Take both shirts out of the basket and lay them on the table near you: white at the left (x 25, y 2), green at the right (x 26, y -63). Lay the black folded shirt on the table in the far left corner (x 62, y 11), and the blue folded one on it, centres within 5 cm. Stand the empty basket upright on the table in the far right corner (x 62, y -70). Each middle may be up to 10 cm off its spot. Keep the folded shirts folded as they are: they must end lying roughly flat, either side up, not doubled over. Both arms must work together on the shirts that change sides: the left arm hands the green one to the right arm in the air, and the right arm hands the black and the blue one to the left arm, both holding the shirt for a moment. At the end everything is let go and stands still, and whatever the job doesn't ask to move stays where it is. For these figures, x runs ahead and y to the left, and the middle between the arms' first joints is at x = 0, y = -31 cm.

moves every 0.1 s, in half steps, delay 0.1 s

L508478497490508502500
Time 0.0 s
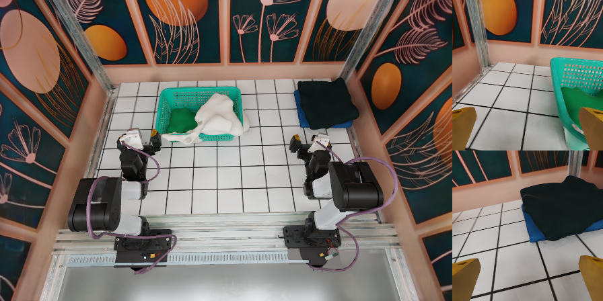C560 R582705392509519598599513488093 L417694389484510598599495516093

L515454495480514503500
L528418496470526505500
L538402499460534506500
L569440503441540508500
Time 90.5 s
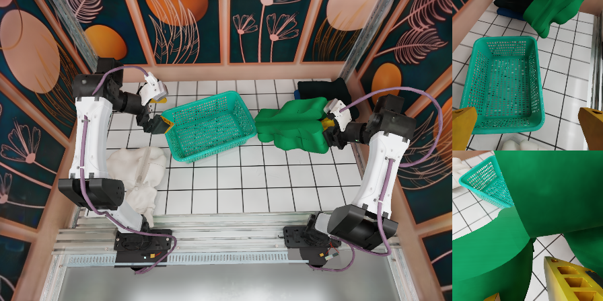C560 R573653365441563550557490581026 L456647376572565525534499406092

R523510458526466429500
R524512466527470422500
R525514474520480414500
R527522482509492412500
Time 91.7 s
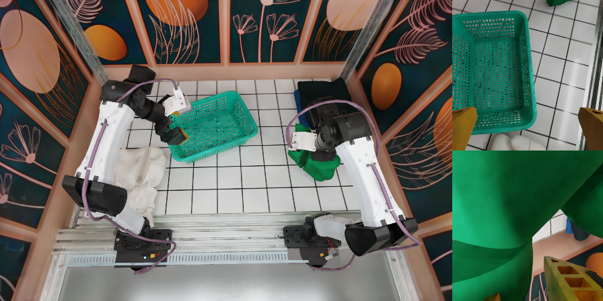C560 R575672357525592528514468594027 L473663368546587518529504404092

R487572522484524486500 L555580518528470571495
R480578520480518492500 L545598531527468563495
R469586520478514493500 L523618541522468543490
R463592522477512495500 L514616546523474523491
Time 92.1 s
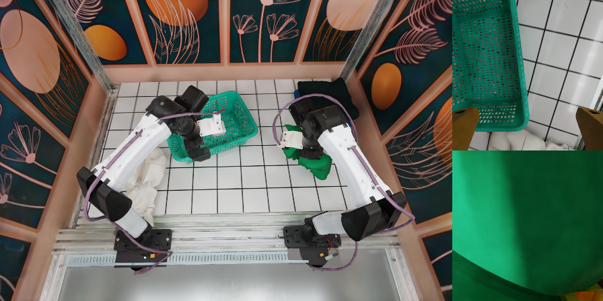C560 R571679360529594521519473594027 L482679365517596522529516406085

R456598520477510495500 L508586546524480506490
R455600516479510495500 L517554547526486497494
R452598515479508495500 L523510547526490491500
R453600511480508497500 L523490541524494489500
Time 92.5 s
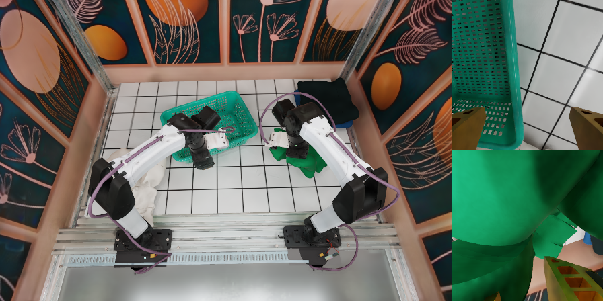C560 R563691366532594512520481596027 L480695367509596526534521408075

R458598507482508496500 L520480533520496491500
R455590505485506499500 L515482524517498494500
R453586504488506502500 L511484519513498495500
R457590509490506502500 L509484518513498495500
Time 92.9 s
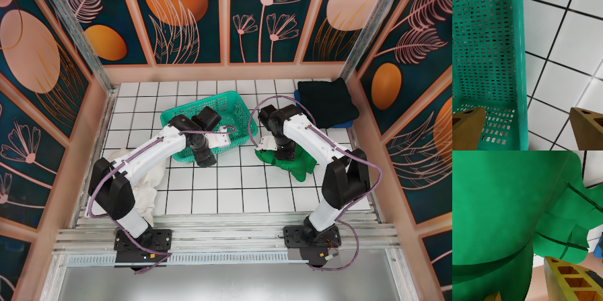C560 R556704367534594504521489597027 L482694369511595529535524409075

R462580507494506502500 L507484514511498496500
R465572508497504503500 L506486511508498497500
R474552505 L504488505
R484540502 L501490502
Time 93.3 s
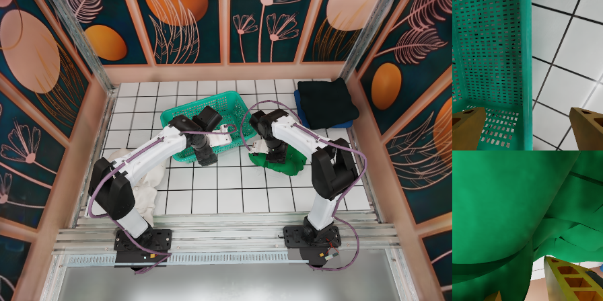C560 R552710369534594503521489597027 L482694371511594532536526411075

R490532497496504501540 L501490502
R494532494496504499540 L501492502
R495530491496502499528 L501492502
R498524490496502499506 L501492502
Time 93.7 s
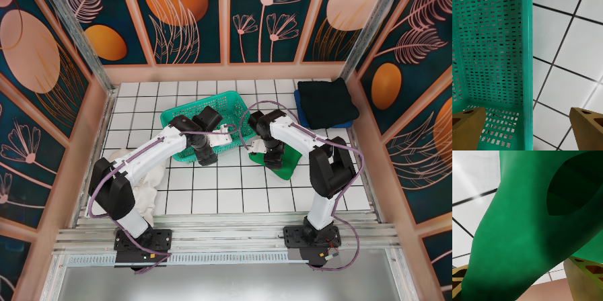C560 R551712370533594503522489597067 L482694371511594532536526411076

R500516489 L501492502
R500510494 L501492502
R501508491 L501492502
R501506491 L501494502
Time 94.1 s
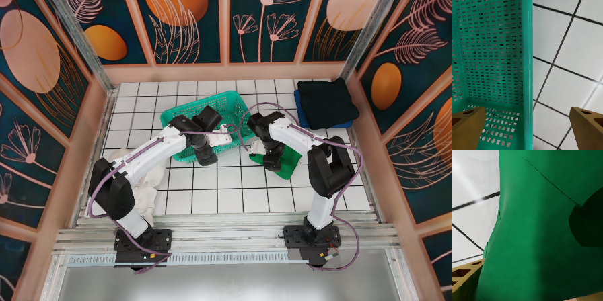C560 R551714369533594502523489597070 L482693371511594532536526411075

R502504493 L503494501
R501500496 L501496502
hold
hold
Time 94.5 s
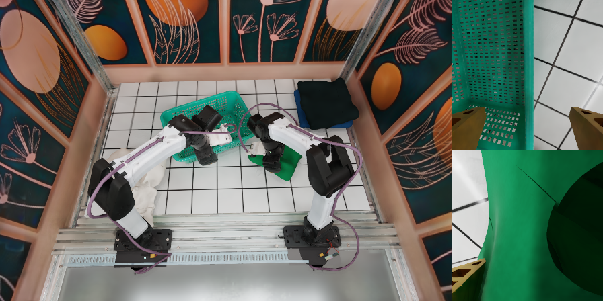C560 R551715369533594501523491597070 L483693371512594533536527411075

hold
hold
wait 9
R500498500500506506487 L503526508
R501500502501510515487 L507550519
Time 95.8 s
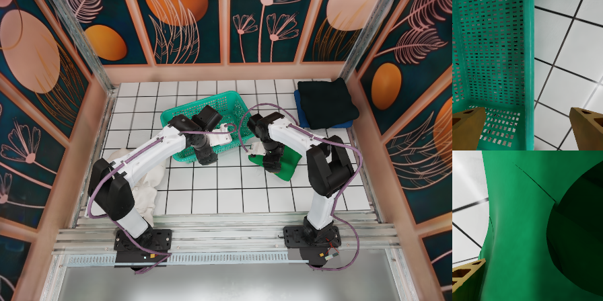C560 R551715368533594501523491597065 L483693371512594533537527411075

R499502503502518525474 L511582530
R498502505504522535481 L513616536
R495500508507524536479 L509628537495500504500
R488498515510520535487 L509622537495502504500
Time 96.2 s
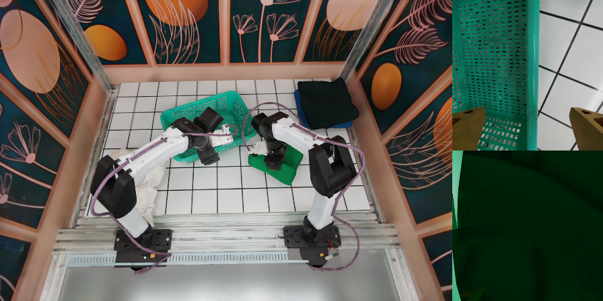C560 R552715366522598495532498595036 L484704376512593534537528411075

R487498517511514526463 L508582527
R488500521512510517466 L506554517
R489500523513508512467 L502540506
R491502522512508510468 L497542499495502504500
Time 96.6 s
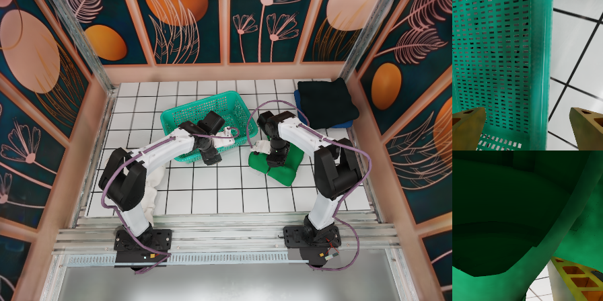C560 R552715366517598494534500594033 L486707379514592536537529412075

R491502522512508510468 L494544496493502505500
R491502522512508510490 L494544494491502505460
R491502522514506510490 L493540492491502505460
R490502520512506509490 L494528496495500504460
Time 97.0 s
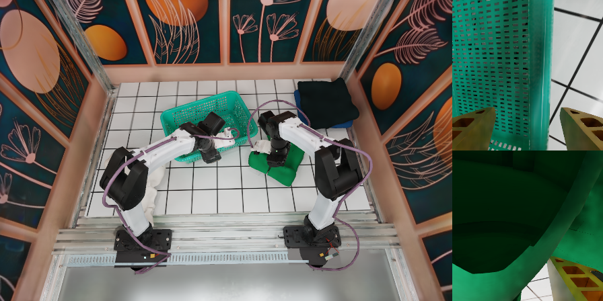C560 R552715366515599494536500593033 L485711379512593534536528411036

R490502519511504507490 L499512496498500501464
R492502518508502504490 L502502499499500498472
R493502515508500504490 L502498499499500498491
R492502513505500502490 L502500499499500498491
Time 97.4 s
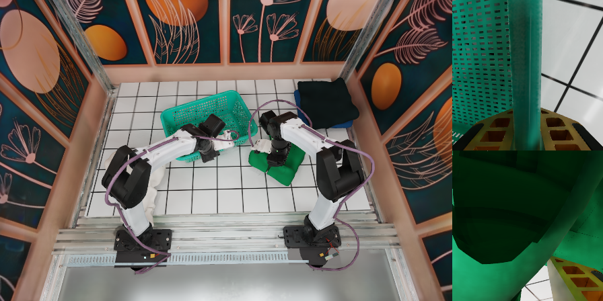C560 R551715367514599496537498593033 L485712378511593534536528411010

R494502513505500502490 L502500499499500498491
R494502513
R495502510
R499500496505512502490
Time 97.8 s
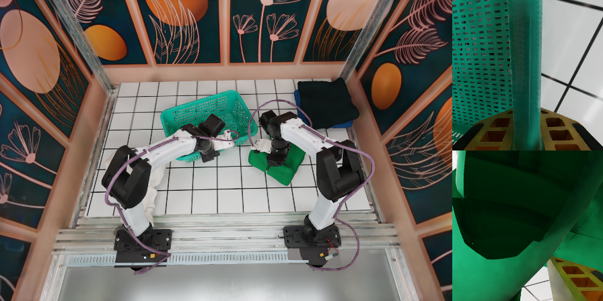C560 R551715367513599497538498592033 L485712379511593534536528411010

R504496482506524504490
R514496461506542506490
R521496441502556506490
R536500434499570503490 L502472499
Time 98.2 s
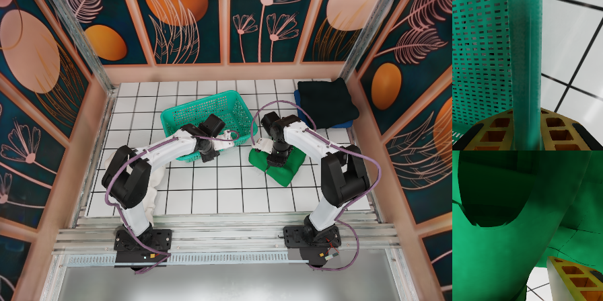C560 R552714365508600503552493585032 L485712379511593534536528411010

R547504430494578502490 L502444499
R552506437492578501490 L510428541499510498491
R551508441489576500490 L516416581501522497491
R543508448489562498490 L521434630510532498491
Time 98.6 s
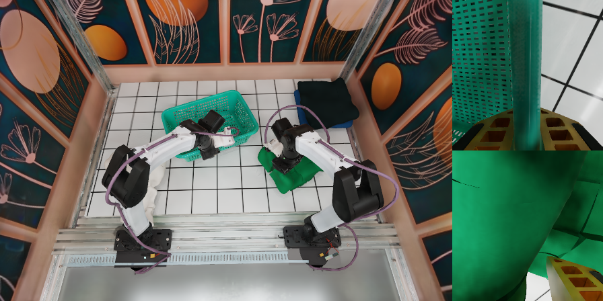C560 R558714359504600503581494559031 L487707382516594530534523409010

R534508454489548498490 L519456653515540501491
R526506461488530496490 L519474653516544503491
R519506465487516494490 L526478648514548503491
R514506469487506492490 L526490618513544502491
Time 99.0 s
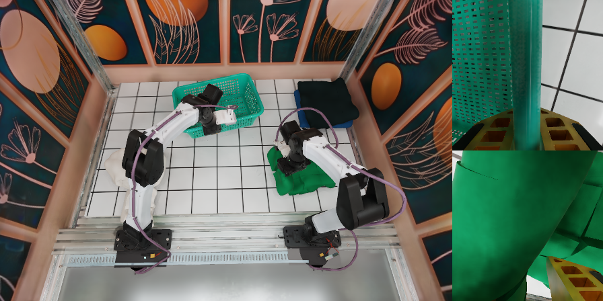C560 R561714357502600504591496541031 L491707412524592531518527405010

R514506469487502492490 L521500588513538502491
R514506469487500492490 L510514539510526503491
R514506469487500492490 L507522514508518504491
R513506470487498492490 L508508505507510502491
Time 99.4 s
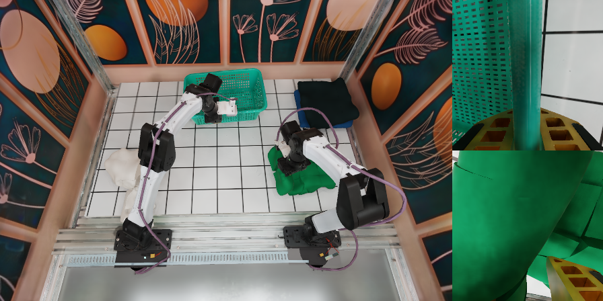C560 R561714357502600504592496540031 L492711420526592530506530405010

R513506470487498492490 L508504505504506501491
R513506470487498492490 L508496499
R513506470487498492490 L508496499
R514506469487498492490 L508496499
R514506469487498492490 L508496499
R513506470487498492490 L508496499
R513506470487498492490 L506496500
R514506469487498492490 L504496501
R514506469487498492490 L503496501
R513506470487498492490 L503496501
R514506469487498492490 L501496502
R514506469487498492490 L501496504
R514506469487498492490 L501494504
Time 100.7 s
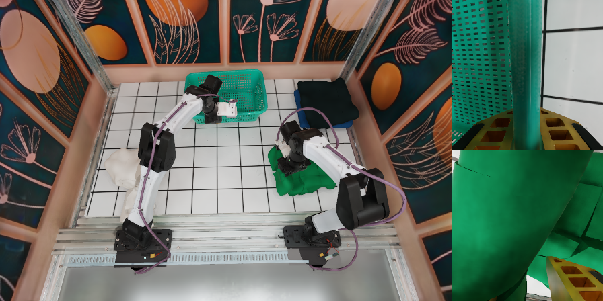C560 R561714357502600504592496540031 L492711420527591531505531405010

R514506469487498492490 L503496501
R514506469487498492490
R514506469487498492490
R514506469487498492490 L498496501
R514506469487498492490 L498496501
R514506469487498492490
R514506469487498492490
R514506469487498492490
R514506469487498492490
R514506469487498492490
R514506469487498492490
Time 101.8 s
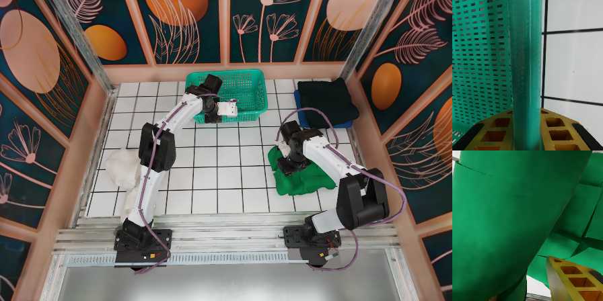C560 R561714357502600504592497540031 L492711420527591531505530405010

R507502485494498496490 L498506501
R500500500500500500490 L498514501
R500500500500500500535 L498514501503500501540
R501500497497500499535 L498514501503500501540
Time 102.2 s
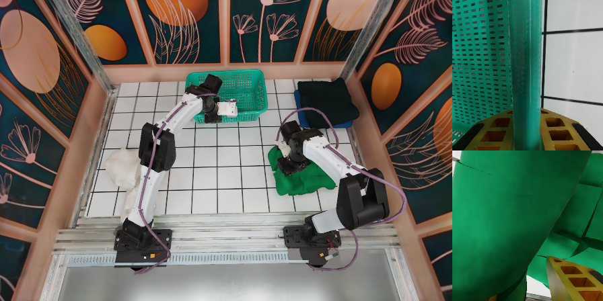C560 R560714357501600504592497539049 L492711421527591531505531405034

R502500495497498499530 L497514499501500502540
R507498491496498495500 L496514495499500503517
R507498489496496495500 L494516494499500503511
R509498488494496496500 L494514494
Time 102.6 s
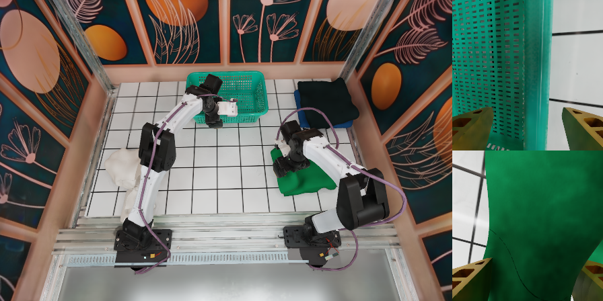C560 R560714358500600505592498538065 L492712421528591532505531405064

R509498488496496495500 L494506496
R507498491496496495500 L498492501
R507498491496498495500 L499486504
R507498491496498495500 L499488503
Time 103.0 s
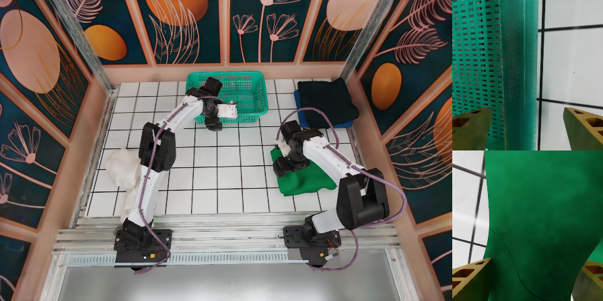C560 R560714358500600505592498538065 L492714420527591530505530405064

R505498492496498495500 L498488501
R497476492496498495500 L498490501
R490454495496502495500 L498490501
R486424503499508498500 L491464493
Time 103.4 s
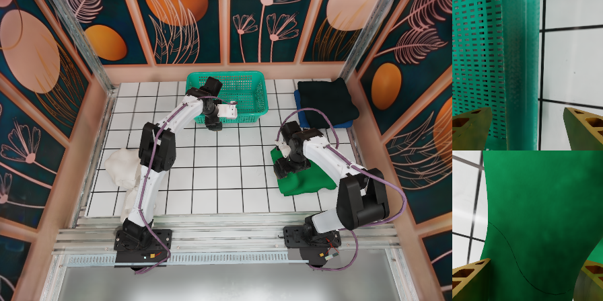C560 R560713356501600501592498539065 L492714420527591531504531405064

R484408508504516499500 L484442485
R500406513510536505510 L475416473499498498500
R514408514517554511510 L469402460496496499500
R527410522526568518513 L469406449488478483500
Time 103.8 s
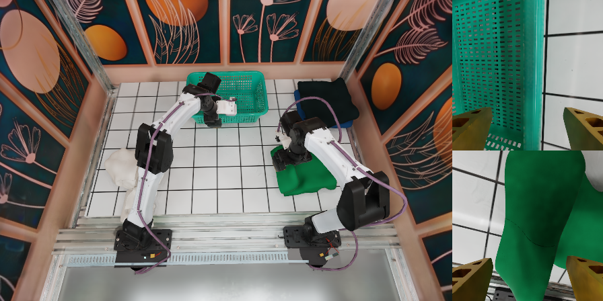C560 R559698359499600508597499525076 L491700417529589534505534406064

R531410533532576525508 L469414443482460468500
R534418547534580528511 L473432442477444453505
R534424558533580533507 L482450443473434444505
R540438575532582535508 L496458459475430437500
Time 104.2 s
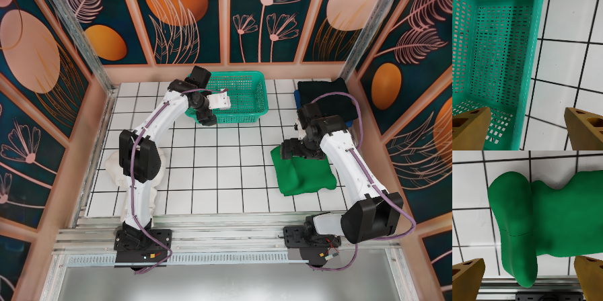C560 R567688363496597522599507487089 L485688407536586536533524409068

R544448588533580539505 L504460469476428432500
R551462611535580543500 L505454479479426429500
R558472630536578547500 L505448483481426428500
R563486645534578547500 L505444485482426428500
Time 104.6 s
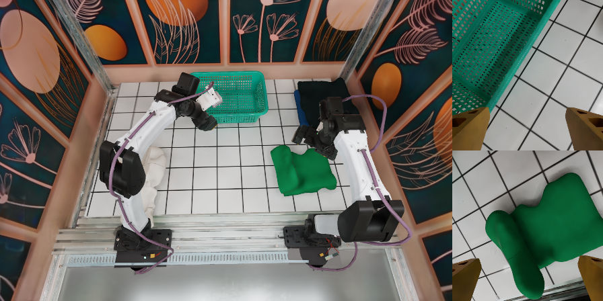C560 R578686373493594533582524448092 L483682400546578543567502426068

R566494655532576548500 L506442487482426428505
R570494660534576547500 L503442486482424428506
R575490662537576548500 L504442488482424428500
R574486658537572544500 L500442487482424428500
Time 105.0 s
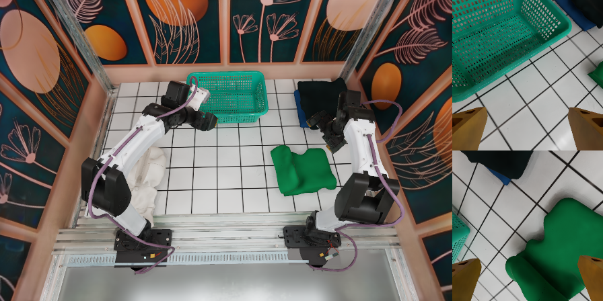C560 R589690388490591540554539425092 L481676395551568553584476451073

R574484652536570542500 L498442488485424429500
R561480633534558535500 L497442486484424431500
R550478616532548529500 L495440487484422431500
R531474587528530520500 L496436484485422429505
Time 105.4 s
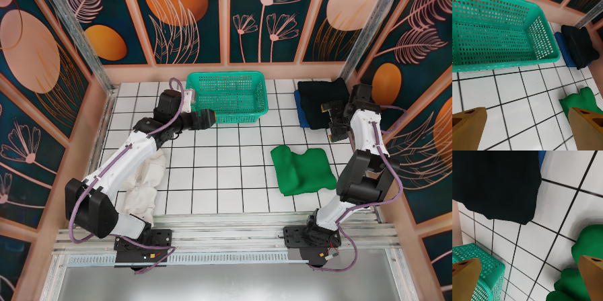C560 R600693404491586550519551416092 L481666388550555567581443486074

R517472566526518512500 L494436479486424426505
R510472552522510507500 L495434474487426424500
R508474546518506504500 L497430474491428421500
R507476542518504504500 L503426473495432417500
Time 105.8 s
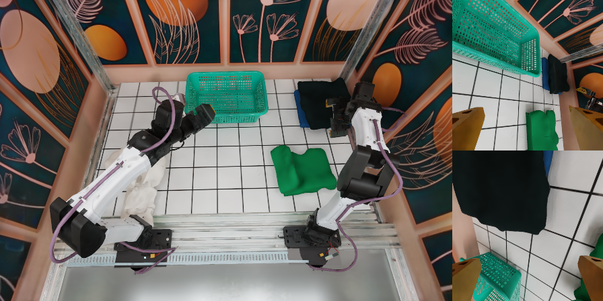C560 R601693406491585553513553416092 L482657380546545577561422509078

R507476542518502502500 L506426470499434413500
R507480538515500501500 L505426473499438415500
R506486528513500500500 L504426475502440418500
R504490518508500499500 L499438485502446429500
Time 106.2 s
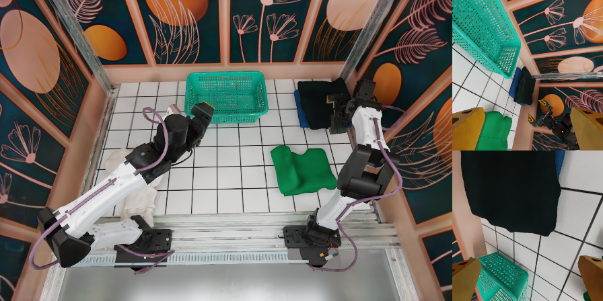C560 R601690410490581558512558420092 L486646372541530586525405521078

R503496508 L495450491504452439500
L489466504502464459500
L487476511503472473500
R501502497 L488486515503480484500
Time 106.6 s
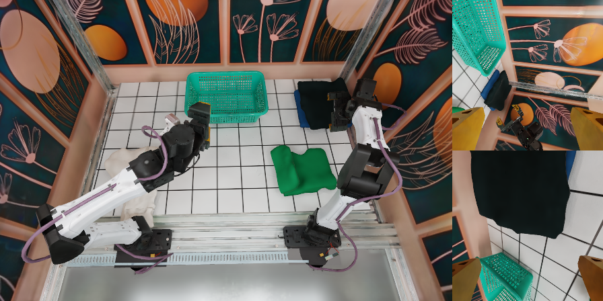C560 R602689412491580560512560421092 L486641369532521592500403522078

R501502497 L493488511502486489500
R501502496 L499490509502490493500
R499502496 L501492508502492493500
R499502496 L503494508502494495500
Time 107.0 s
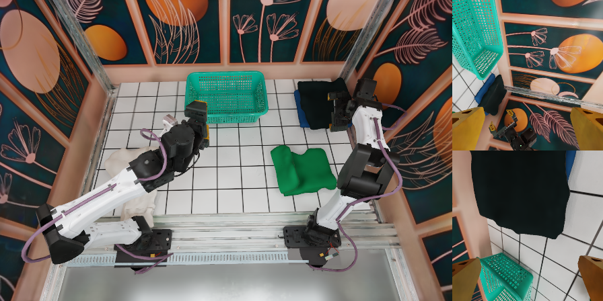C560 R602689412491580560512560421092 L485640370529520594497402522078

L505496507
L506500506
R499502498 L506502504
L505500502
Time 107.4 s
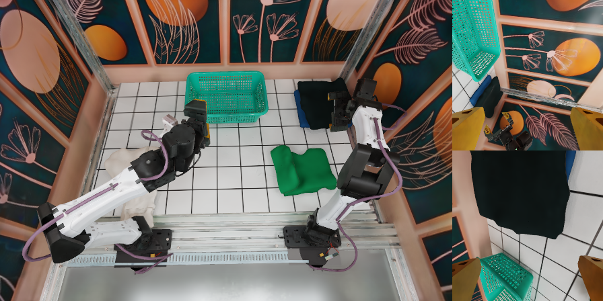C560 R602689412491580560512560421092 L486640371527519594495402521078

L502496499
L500494500
L500494500
hold
hold
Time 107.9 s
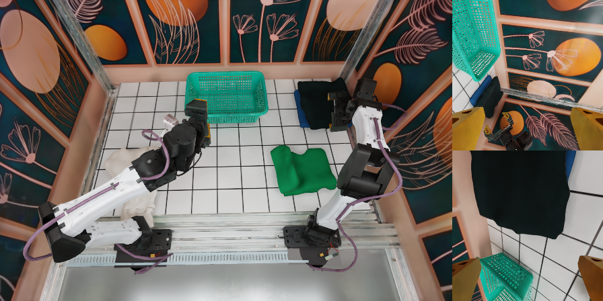C560 R602689412491580560512560421092 L486639371528518594494402521078

hold
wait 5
R510526498507506502500
R522550501515512501500
R533578503524520502500
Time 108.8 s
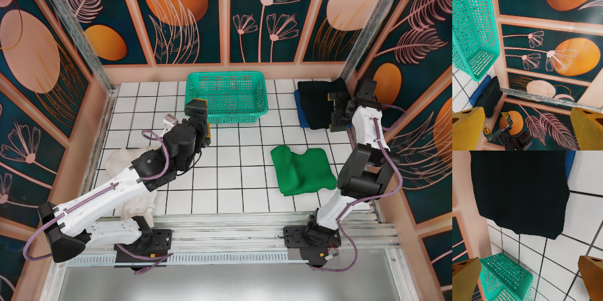C560 R603694411491580559511560421092 L486639371528518594494402521078

R541578509535526502500
R540552528546524498500
R538532541549520495500
R529520551549514493500
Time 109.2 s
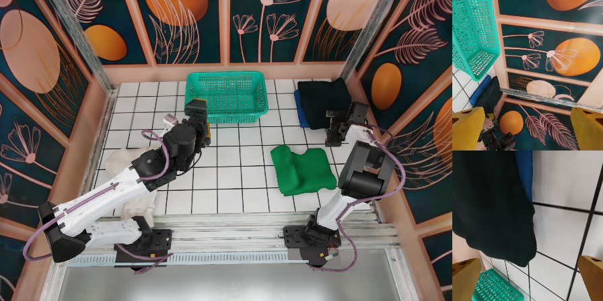C560 R606712408496576565500565424092 L486639371528518594494402521078

R522526549542508493500
R513520548535506496500
R509506550530504495500
R506486553528502496500
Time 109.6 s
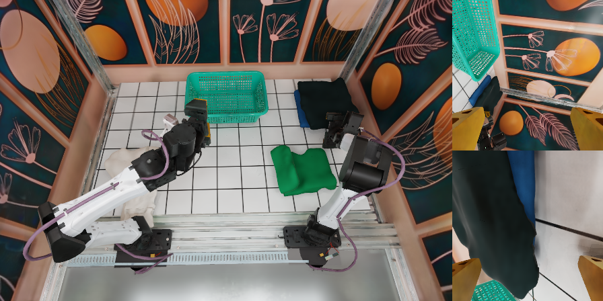C560 R609719414499567575498575433092 L486639371528518594494402521078

R504480552526502497500
R502476552525502498500
R499472556525500498500
R494474555522500496500
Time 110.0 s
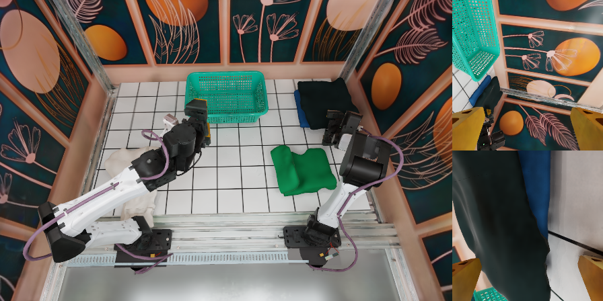C560 R610719420500562579498579438092 L486639371528518594495402521078

R494476553520500497500
R494478543516500498500
R496480531514500497500
R499480520512502498500
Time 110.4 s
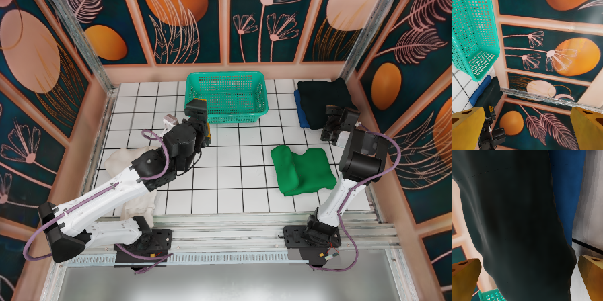C560 R610718424500559581498581441092 L486639371528518594495402521078

R497480516512502498500
R497480516512502498500
R497482516511500496500
R498484513509500497500
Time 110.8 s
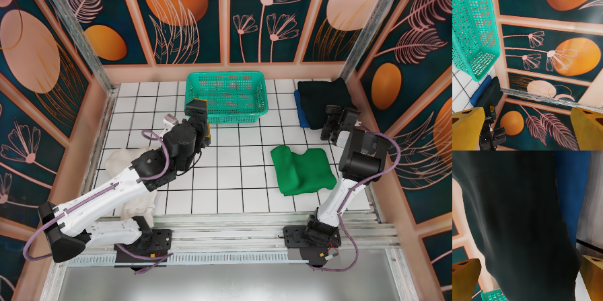C560 R609717425500557582498582443092 L486639371527519594495402521078

R499490509508500497500
R500490506506500498500
R499492504
R501494502
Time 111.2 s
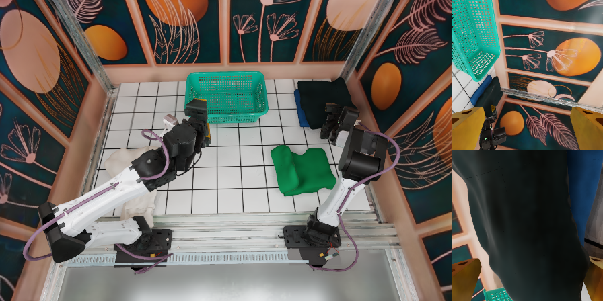C560 R609716426500556583499583444092 L486639371527519594495402521078

hold
hold
hold
hold
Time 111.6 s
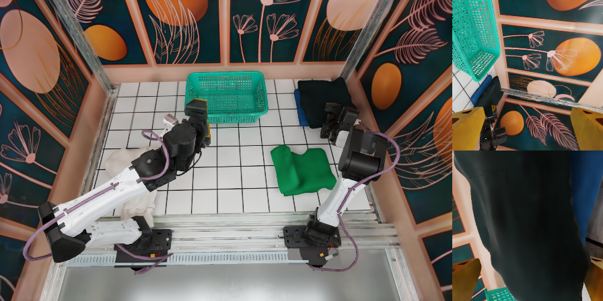C560 R609716426500555583499583445092 L486639371527519594495402521078

R501486497
R501474497497502499500
R501462497494500500500
R502450499489500500500
R502450510478500499491
R500452519470500498491
R497468522467500497487
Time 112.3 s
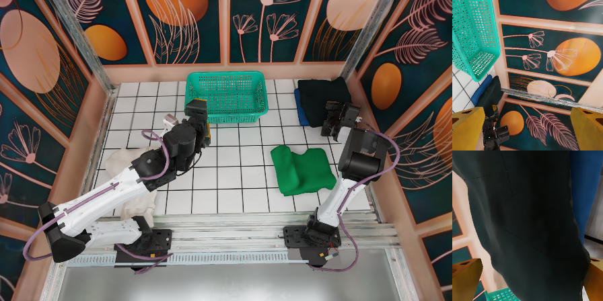C560 R610712429500560580498580440084 L486639371527519594495402521078

R497500514463500498492
R495544491460500500482
R497580474454500502485
R495582457461500503476
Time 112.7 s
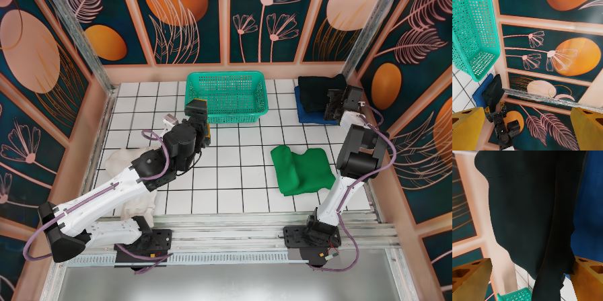C560 R609708435501567574499574433060 L486639371527519594495402521078

R497564456471500502483
R497544461479498501475
R498544458481498500483
R498540460483498500461
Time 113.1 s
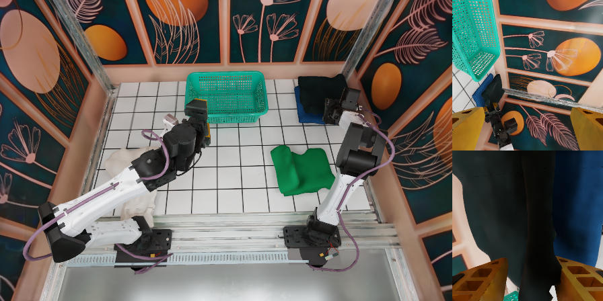C560 R609712432500570571498571430024 L486639371527519594495402521078

R500534464485498499469
R501524472487500498484
R501522472487500500486
R501522472487500500486
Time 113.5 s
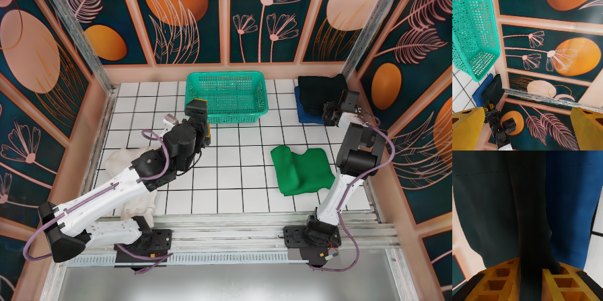C560 R609713432500571570498570429015 L486639371527519594495402521078

R501522472487500500486
R501520474487500500490
R501518474487500500490
R500516477489500500490
